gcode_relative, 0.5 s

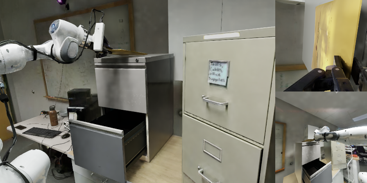R 644 172 725, 94 -4 -34, -34 -5 -94, 20. Camera -174 -560 735, 81 54 -23, 55 -83 -5

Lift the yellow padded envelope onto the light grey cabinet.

G91 G1 X0.9 Y-0.1 Z-14.4 A0.1 B0.2 C0.2 S80.4
